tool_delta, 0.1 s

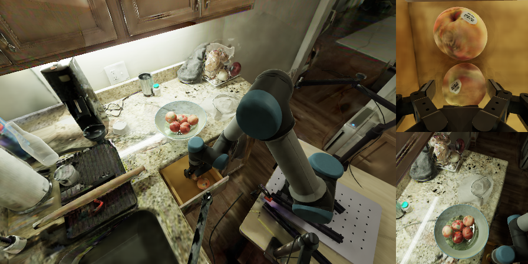R -10 962 488, 0 100 0, -83 0 -55, 78. Camera 832, 0 77 64, 100 0 0

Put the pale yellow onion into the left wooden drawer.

R500500484500500500501
